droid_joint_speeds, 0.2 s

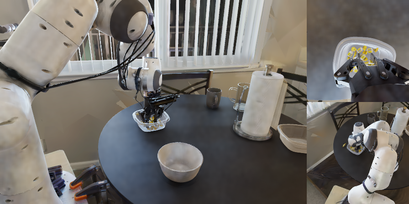R joints -2 43 29 -108 -32 143 -42, 556 278 14, 0 0 -100, -100 0 0, 45. Camera 46 -503 541, 51 76 -39, 83 -56 0

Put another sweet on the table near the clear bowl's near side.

[-0.01, -0.01, 0.01, 0.00, 0.02, -0.01, -0.01, 0.95]
